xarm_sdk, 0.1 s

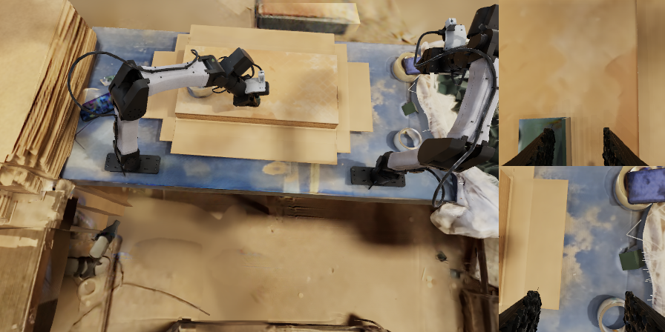R 273 -499 286, 47 3 -88, 3 -100 -1, 55. L 235 14 89, 1 -59 -81, -100 -3 0, 34. Camera -285 22 996, 29 0 -96, 5 -100 1
right.set_servo_cartesian([272.6, -498.7, 285.8, -179.1, -27.8, 1.4])
right.set_gripper_position(500)
left.set_servo_cartesian([234.9, 13.9, 89.1, 179.7, -36.1, -88.0])
left.set_gripper_position(309)

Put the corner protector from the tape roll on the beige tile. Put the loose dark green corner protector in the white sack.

right.set_servo_cartesian([269.7, -469.7, 278.1, -179.0, -27.8, 6.6])
right.set_gripper_position(308)
left.set_servo_cartesian([235.3, 30.6, 133.8, 178.9, -34.8, -84.9])
left.set_gripper_position(311)
